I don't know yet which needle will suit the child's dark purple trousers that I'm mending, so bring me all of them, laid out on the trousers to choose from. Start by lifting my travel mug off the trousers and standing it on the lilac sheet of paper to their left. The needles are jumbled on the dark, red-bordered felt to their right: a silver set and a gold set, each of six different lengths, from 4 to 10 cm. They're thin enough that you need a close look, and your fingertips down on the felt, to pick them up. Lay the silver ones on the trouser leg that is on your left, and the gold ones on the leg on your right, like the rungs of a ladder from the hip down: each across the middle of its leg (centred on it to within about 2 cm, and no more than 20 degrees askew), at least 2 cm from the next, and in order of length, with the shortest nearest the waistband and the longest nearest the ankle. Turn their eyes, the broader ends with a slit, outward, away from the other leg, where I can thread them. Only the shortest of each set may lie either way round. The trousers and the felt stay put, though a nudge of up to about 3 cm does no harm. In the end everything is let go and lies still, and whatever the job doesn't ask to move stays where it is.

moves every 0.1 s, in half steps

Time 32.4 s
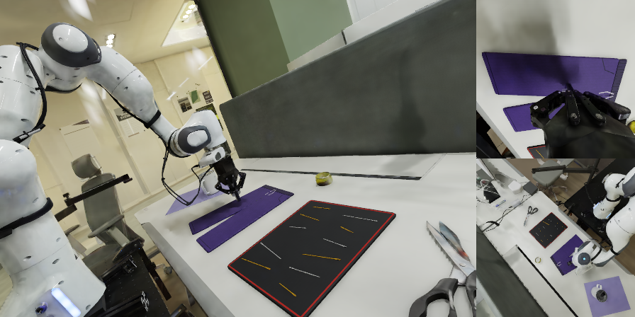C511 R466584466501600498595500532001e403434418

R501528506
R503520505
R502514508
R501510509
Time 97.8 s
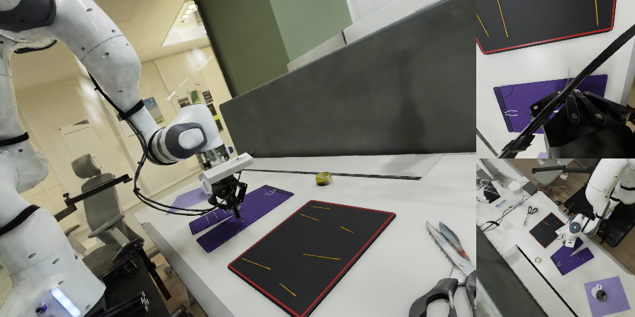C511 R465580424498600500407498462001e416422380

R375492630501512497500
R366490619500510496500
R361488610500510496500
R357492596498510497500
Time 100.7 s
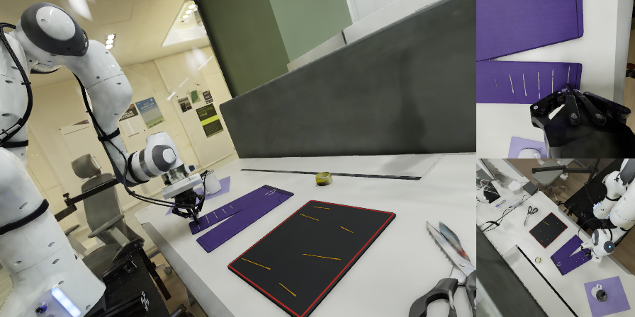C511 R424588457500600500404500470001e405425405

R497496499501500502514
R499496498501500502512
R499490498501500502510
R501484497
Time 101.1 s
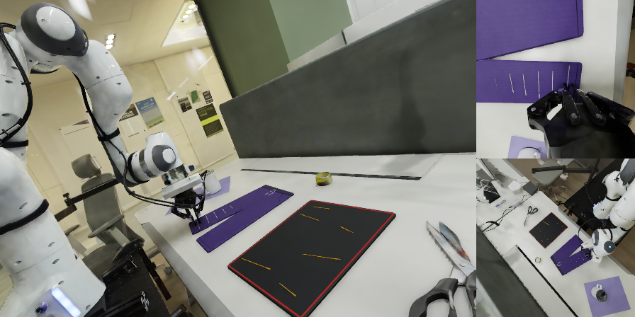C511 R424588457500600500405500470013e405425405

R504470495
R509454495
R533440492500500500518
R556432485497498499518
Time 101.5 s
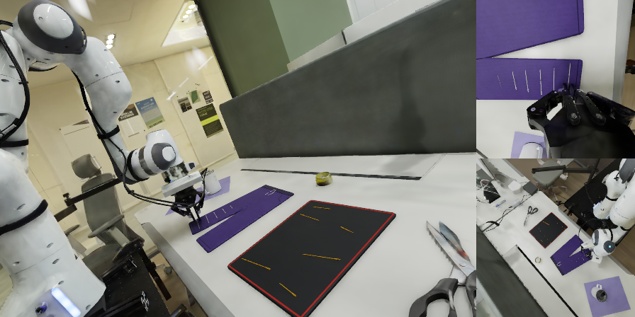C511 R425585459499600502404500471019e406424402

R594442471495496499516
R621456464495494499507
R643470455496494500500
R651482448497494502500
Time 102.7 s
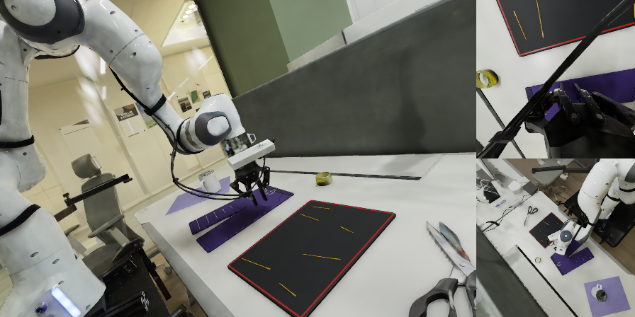C511 R490579429503600500405502469031e425429381

R635498376500494507500
R631498369500494507500
R625498358501494506500
R620498352502494508500
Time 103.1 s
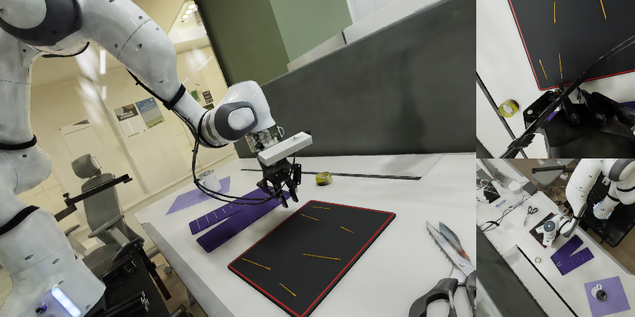C511 R508579411503600499405502468031e430434373

R610500346502494508500
R603504346504494507500
R581512368504494507500
R564520390506494506500
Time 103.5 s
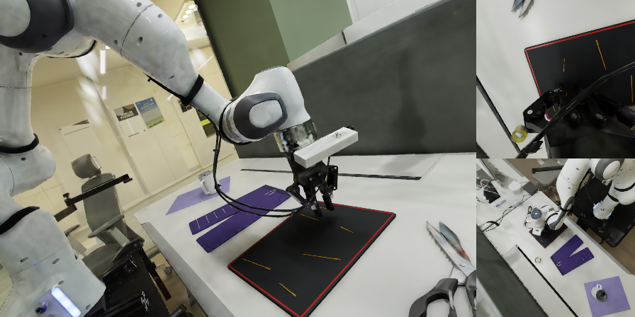C511 R525581383502600498406501467031e436440362

R541524433506494506500
R523526465506494506500
R511522491504496507500
R505516501504496507500
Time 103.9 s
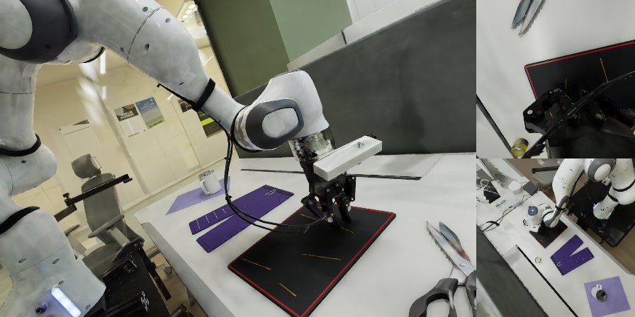C511 R529586376501600499406501466031e439445359

R504508502503496505500
R504504502503496505500
R503500501502496503500
R504498500
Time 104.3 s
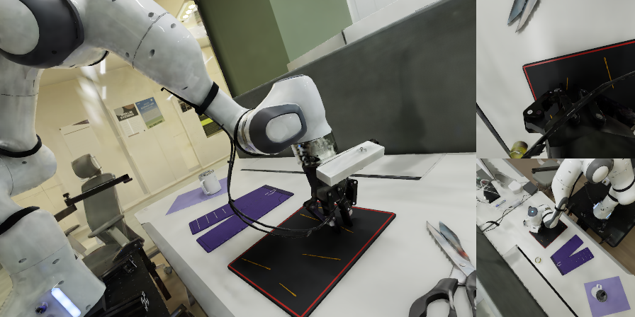C511 R529589377501600499406500466031e440447359

R503498498
R502500499
R502502499
R502504499
R502504499
R502504499
R502504499
R502504499
R502504499
R502504499
R502504499
R502504499
R502504499502496503470
R502504499502496503470
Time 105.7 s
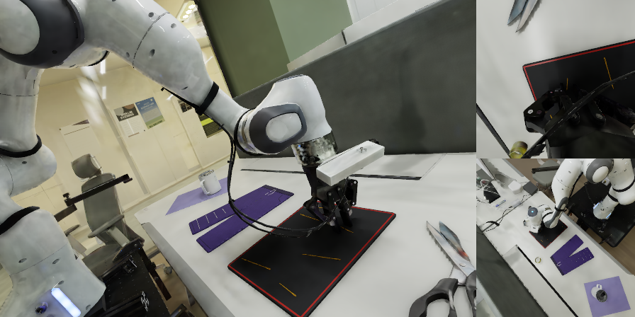C511 R529589377501600499406500466023e440447359

R502504499502496503472
R500502500502496503482
R497502499502496503492
R495500499502496503500
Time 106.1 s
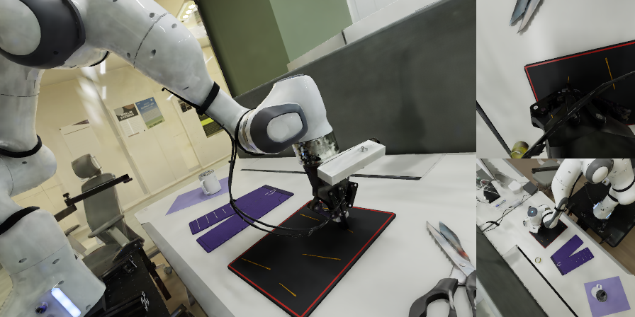C511 R530589377501600499406501466001e440447359

R495500499502496503500
R495500499502496503500
R495500499502496503500
R495500499502496503500
R495500499502496503500
R495500499
R495488499
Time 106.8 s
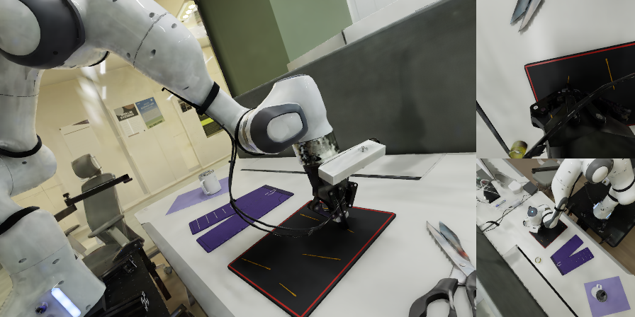C511 R529589377501600499407501464001e440447359

R495474499
R495456503
R496436509
R496430516
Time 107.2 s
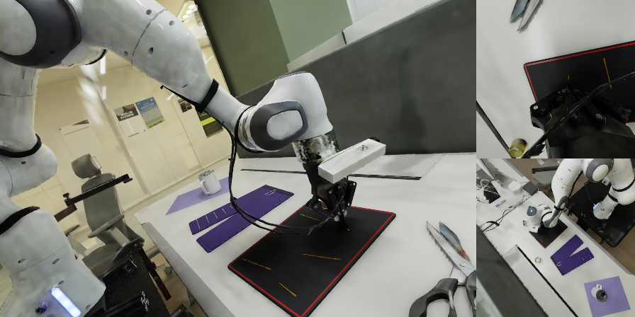C511 R529587377499600500407499464001e440447357

R493428519
R489440516
R486456511
R484468505
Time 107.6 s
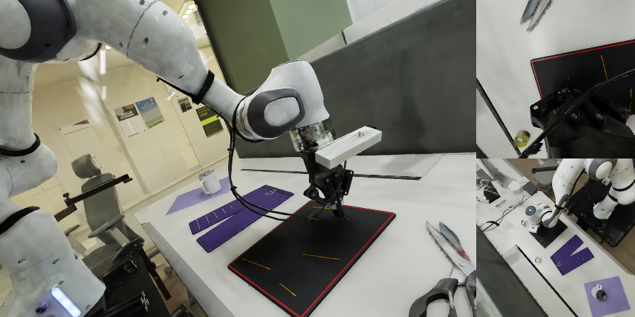C511 R530582379500600500407500463001e438444358

R482474502
R484474500
R485474502
R488474500
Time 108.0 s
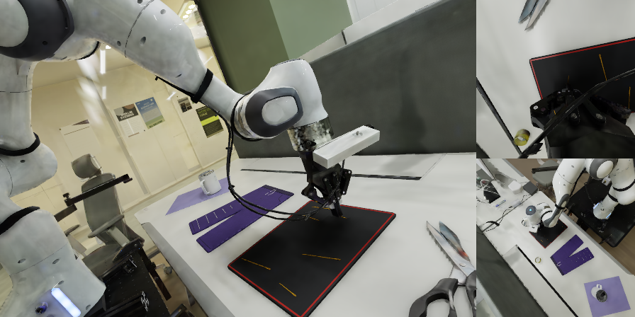C511 R529580380499600501407500464001e437443358

R490480499
R493488500
R496496498
R499504498
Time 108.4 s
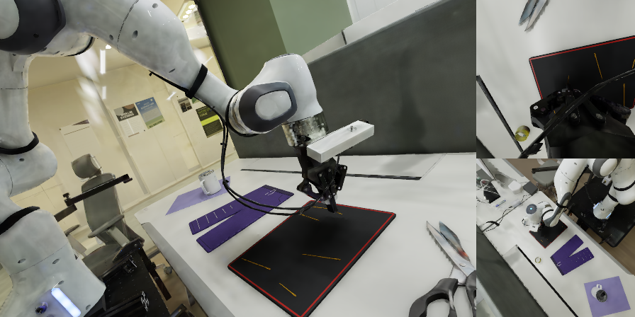C511 R527578380500600500407500464001e436440359

R503506498
R504506500
R507506500
R505504501
R507504503
R507504503
R507504503
R507504503
R507504503
R507504500
R507504500
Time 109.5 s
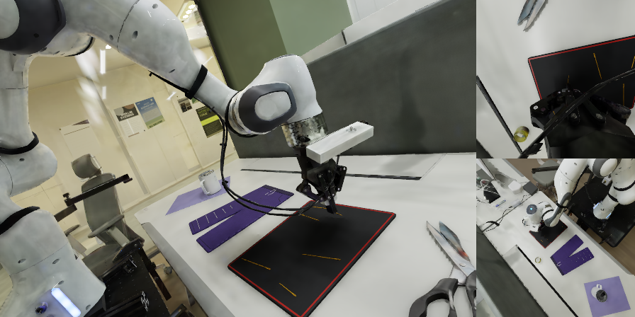C511 R527578379499600500407499464001e436440359

R507504500
R507502500
R505502501
hold
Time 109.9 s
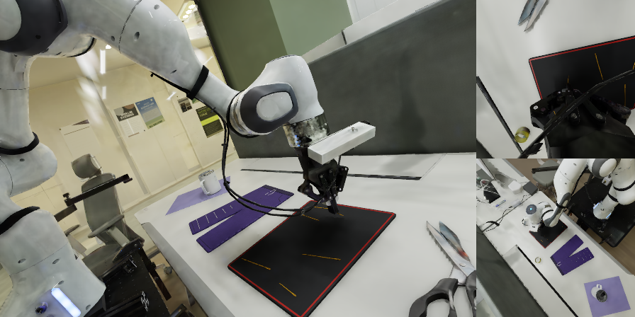C511 R528578379499600500407500464001e436441359

hold
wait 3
R498498504
R496500509
R482500536500498500500
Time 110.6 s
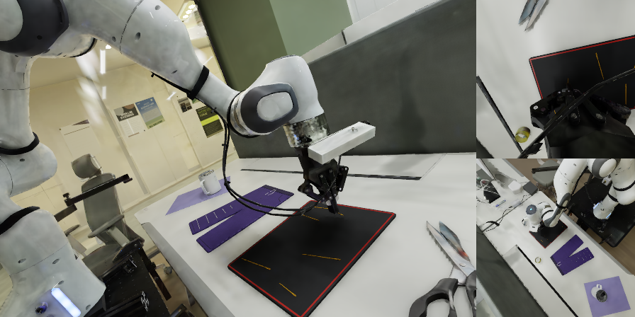C511 R528579380500600500407500464001e436441359

R472500562500496500500
R448500602500492500500
R424500633500490500500
R400496650500488500500
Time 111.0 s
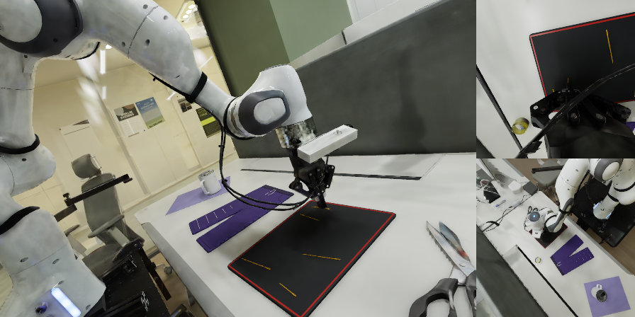C511 R525580393499600501407500462001e437441364

R384490652498488501500
R372484644497488499500
R366480631496488498500
R359478619496488498500
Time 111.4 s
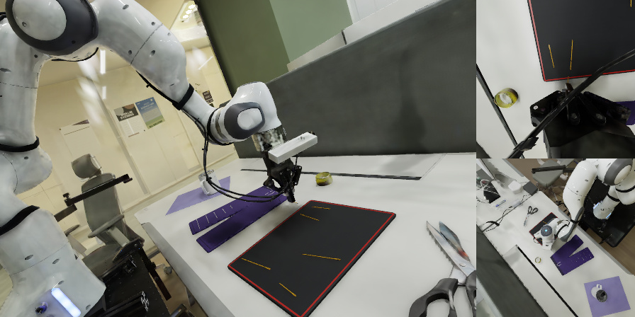C511 R507582422498600502410499457001e433438375

R356480609496486498500
R355486596496486498500
R356492586496488498500
R374502563496490498500
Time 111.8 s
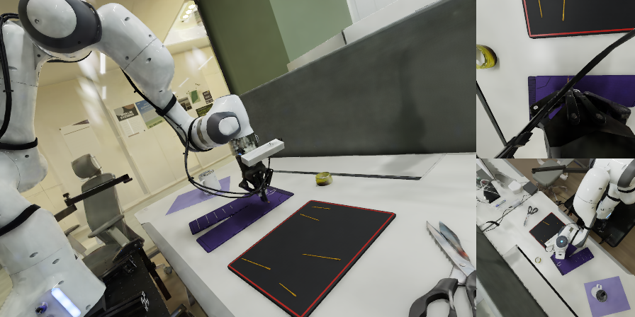C511 R488582440498600501413499451001e429434384

R392510545498490497500
R427516519498492497500
R452520499498496497500
R477518486
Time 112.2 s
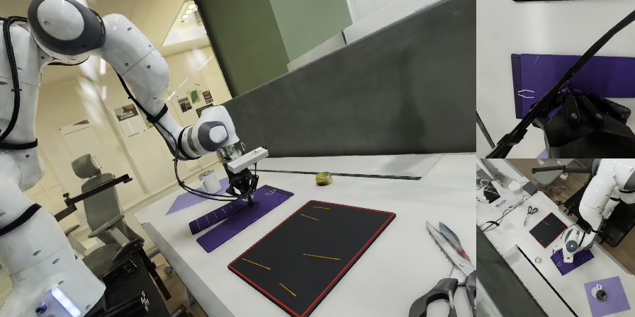C511 R477586447498600501414499449001e427434389

R488518484
R492514486
R491512489
R490508492
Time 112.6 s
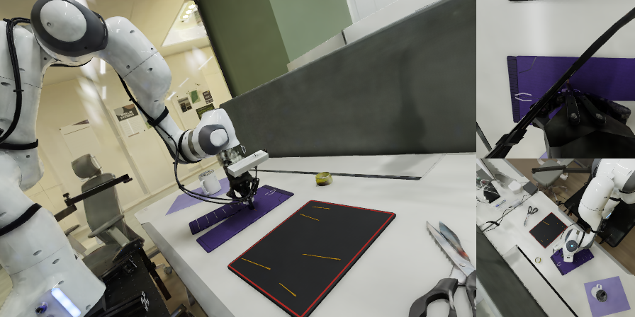C511 R477588445499600500414499449001e427435389

R491506494
R491502494
R491502494
R491502494
R491502494
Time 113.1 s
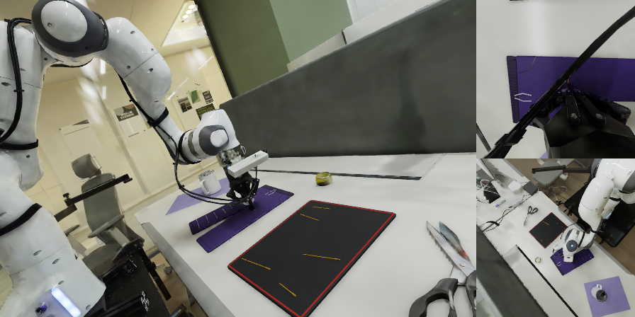C511 R477588445499600500414499449001e427435390

R491502494
R491502494
R491502494
R491502494
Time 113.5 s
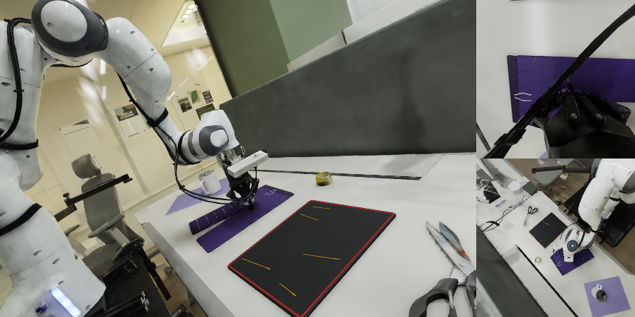C511 R477588445500600500414500448001e427435390

R491502494
R491500494
R491498494
R491496494500498500514
R491494494500498500512
R491490494500500500510
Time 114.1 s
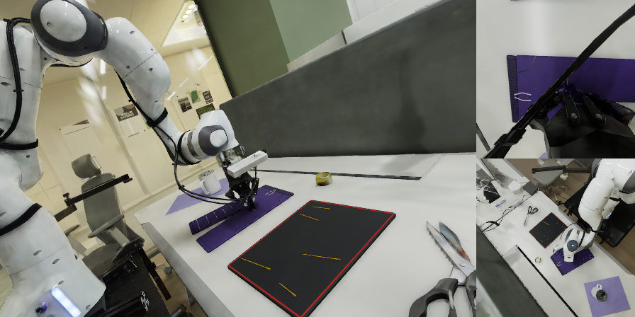C511 R477588445500600500414500448013e427435390

R494484494
R497468490
R501452486
R513440459498500501518
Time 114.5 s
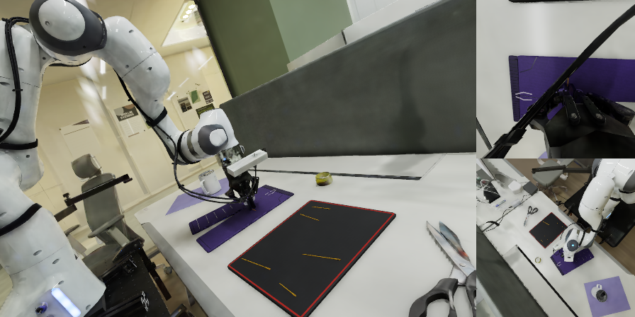C511 R478587445501600501414501449013e427434388

R524432432499500503518
R537442384498500504516
R546458348498498504507
R545472320
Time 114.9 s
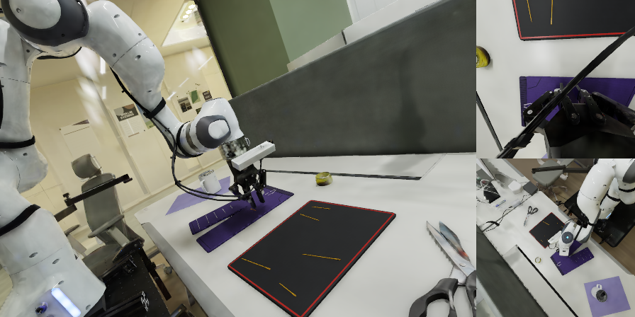C511 R485581434502600501414502450031e425430382

R542480311499498505500
R532482310
R525482311
R513482314502498503500
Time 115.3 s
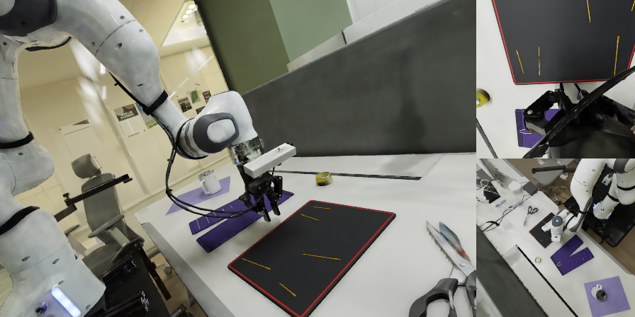C511 R493581401500600499413500451031e426428367

R505482316
R492482318
R484482320503498501500
R472486327
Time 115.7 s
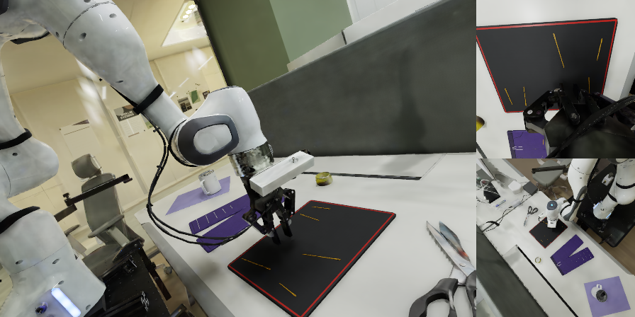C511 R494582372499600499412499452031e423427356

R465488334
R462498364502498499500
R464504391
R471512433
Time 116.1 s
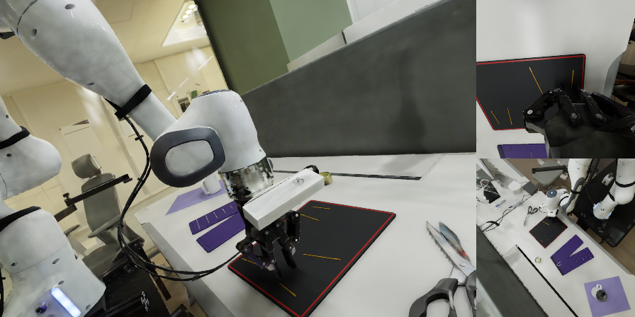C511 R490583350499600500412499453031e421427347

R479516466
R488518488
R495520499
R498520501
